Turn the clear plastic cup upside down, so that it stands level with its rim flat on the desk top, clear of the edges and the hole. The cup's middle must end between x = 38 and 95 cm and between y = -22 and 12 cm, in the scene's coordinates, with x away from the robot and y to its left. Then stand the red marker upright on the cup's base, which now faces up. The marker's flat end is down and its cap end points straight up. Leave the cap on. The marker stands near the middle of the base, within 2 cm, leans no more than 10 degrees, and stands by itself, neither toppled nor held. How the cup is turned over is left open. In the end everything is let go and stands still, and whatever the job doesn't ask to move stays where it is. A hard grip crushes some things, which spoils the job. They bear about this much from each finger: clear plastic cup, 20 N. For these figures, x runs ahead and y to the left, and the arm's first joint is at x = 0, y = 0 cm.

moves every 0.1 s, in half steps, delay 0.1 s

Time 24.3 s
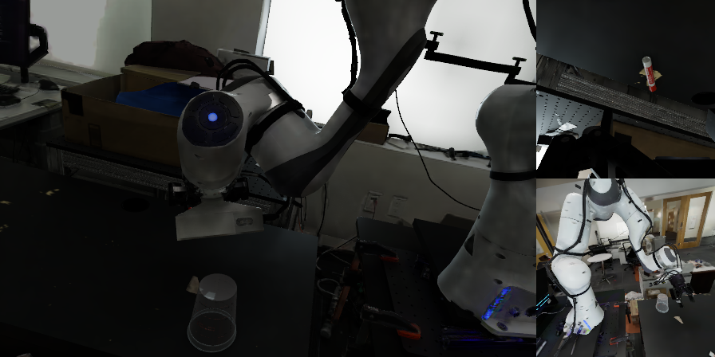C526 R484597412496579562404513477075e568462360

R490516545462488493473
R486522543462488493482
R486522533466488494492
R479524549466488494500
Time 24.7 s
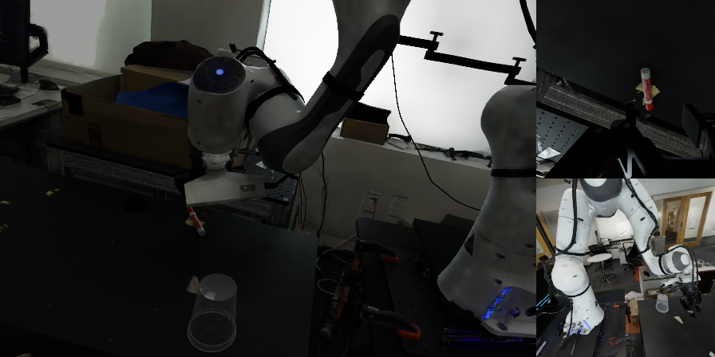C526 R484600420497589546405512471048e566461372

R472528558464488494500
R470528555469488496500
R465538564469488496500
R464548566469488496500
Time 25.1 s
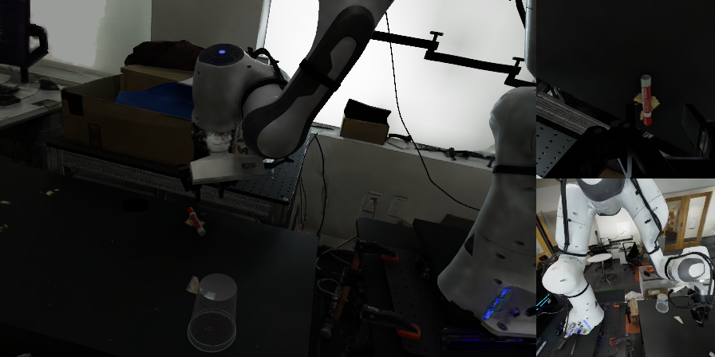C526 R482603429499595530407510465048e564463383

R461552562469490496500
R460558569468490494500
R462560568466490492500
R463556562468490492500
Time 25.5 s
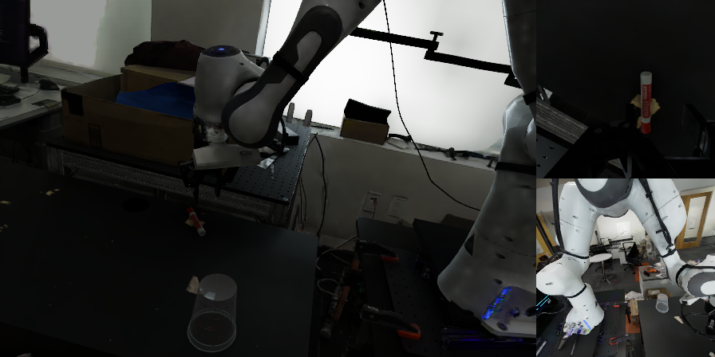C526 R480610440500599514409506459048e561468396

R466544545475492495500
R468538537478492494500
R470532526480494494500
R472528524480494494500
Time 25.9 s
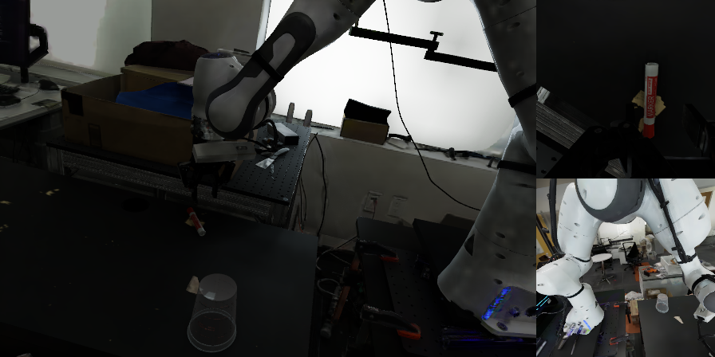C526 R477616447502600504410503456048e558475406

R474524523483496495500
R478520523483496497500
R479518520485496497500
R483516517487496496500
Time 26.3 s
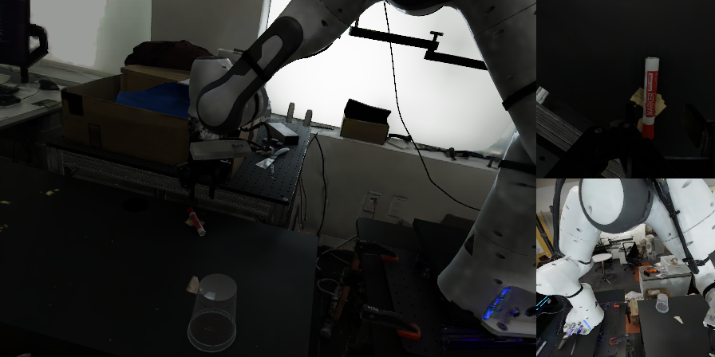C526 R476619451503600497411502454048e557480410

R483514515487498496500
R482512514487498498500
R484510511489498498500
R487508508491498498500
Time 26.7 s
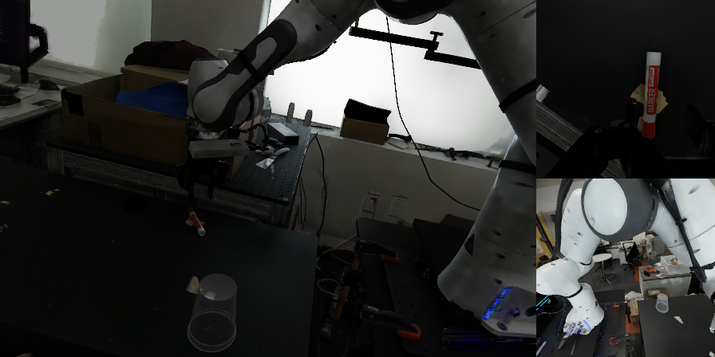C526 R475621453504600494412501453048e556483413

R489506504491498498500
R490502500494500499500
R492500500494500499500
R494500499494500499500
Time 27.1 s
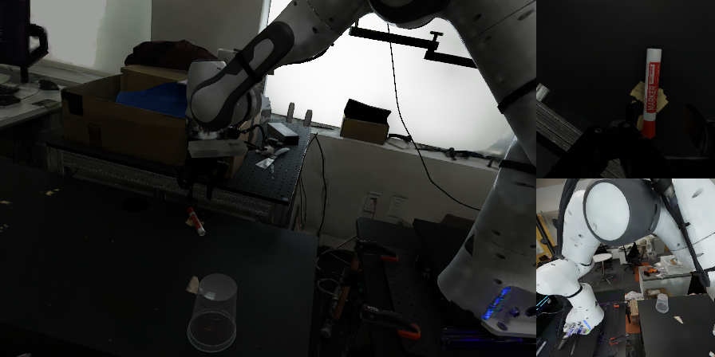C526 R474621453505600493412501453048e556485414

R494500499
R494500501
R496500503
R498502500
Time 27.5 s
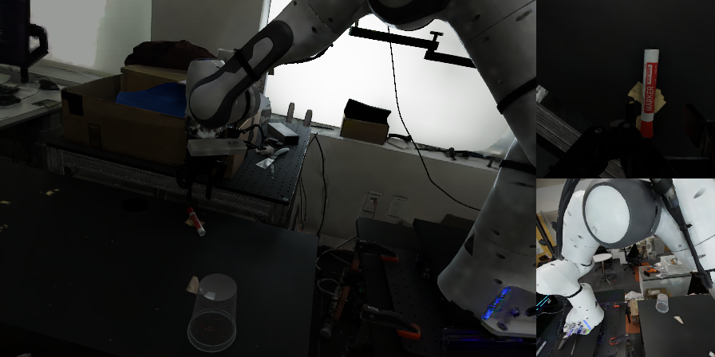C526 R473621454505599491412500453048e556486415

hold
hold
hold
hold
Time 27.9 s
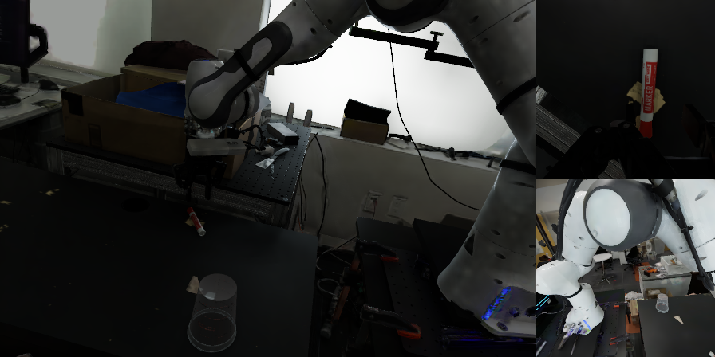C526 R473622453505599490412500453048e556486416

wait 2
R500524502502502500495
R498550502502502500495
R496550503
R493558505
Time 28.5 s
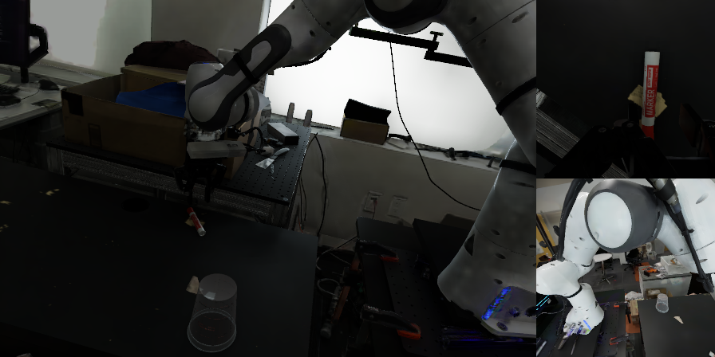C526 R474625453506599489412501453043e555488416

R489558508503504504500
R486550511505504503500
R485544509505504503500
R487538508505504505500
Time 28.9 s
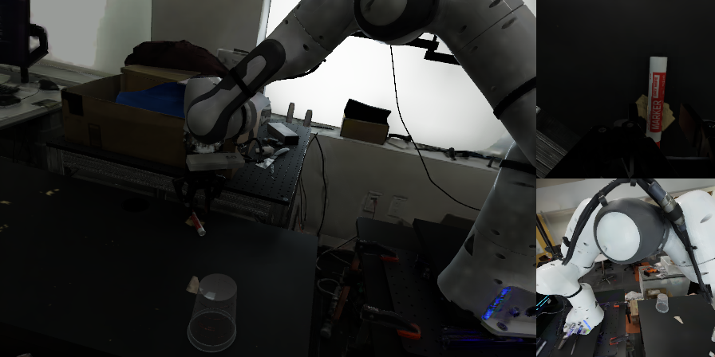C526 R475632452507599488412501453043e553493417

R487534508505504505500
R487526508505504505500
R489522508505504505500
R489522508505502505500
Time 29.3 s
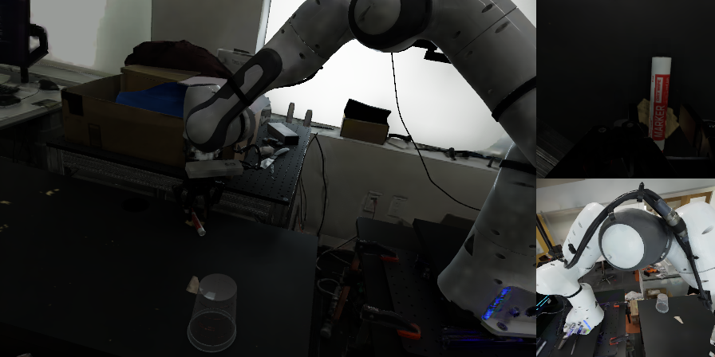C526 R474636452507599488411501453043e552496418

R489522506505502505500
R489524506505502503500
R489522506505502503500
R489516506505502505500
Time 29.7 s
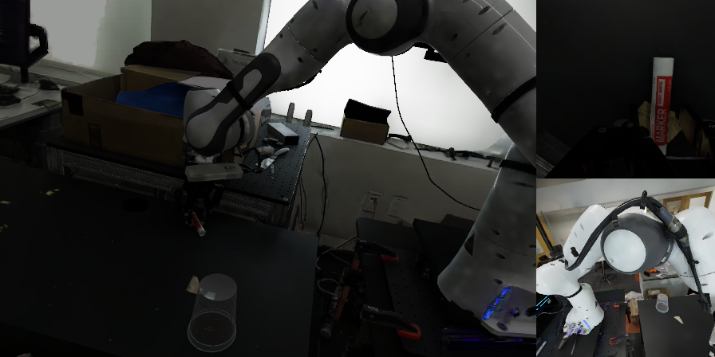C526 R474639452507599488411501454043e552498418

R489512506507502505500
R489508506507502505500
R491506506505502503500
R491504506505502503500
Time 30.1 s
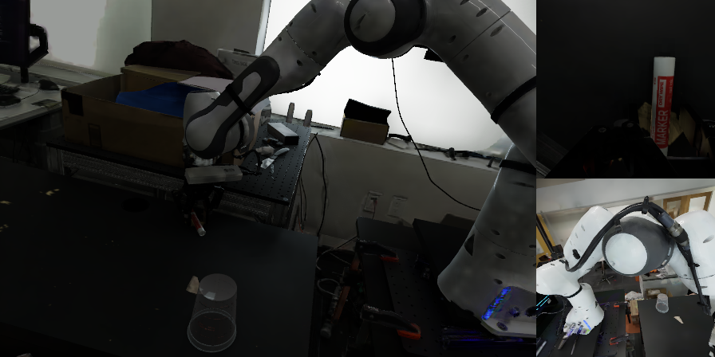C526 R474639452506599488411500454043e552499418

R491504506505502503500
R493504505505502503500
R494504503
R498504502
hold
